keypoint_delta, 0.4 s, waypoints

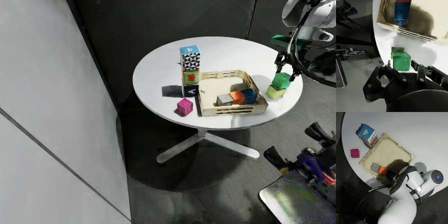R 505 473 649, -11 98 -17, -29 13 95, 74. Camera 568, -6 71 70, 100 9 0

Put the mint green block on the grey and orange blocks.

R499498498498505510502499502
